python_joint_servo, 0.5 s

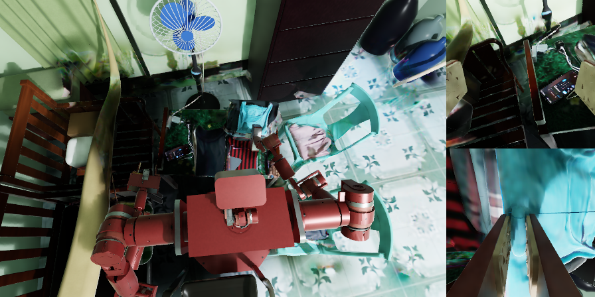R joints 125 -91 -118 -68 -5 65 -52, 532 -181 193, 63 -3 -77, 76 -15 63, 9. L joints 121 86 -75 -116 40 24 -19, 329 411 331, 92 -1 -39, -15 -94 -31, 74. Camera -35 42 1453, 36 -2 -93, -9 -100 -1
right.servo_j([2.181, -1.588, -2.054, -1.185, -0.083, 1.142, -0.906])
right.gripper.move(0.009)
left.servo_j([2.104, 1.500, -1.300, -2.029, 0.692, 0.414, -0.331])
left.gripper.move(0.074)

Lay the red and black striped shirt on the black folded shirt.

right.servo_j([2.187, -1.588, -2.054, -1.171, -0.082, 1.127, -0.904])
right.gripper.move(0.033)
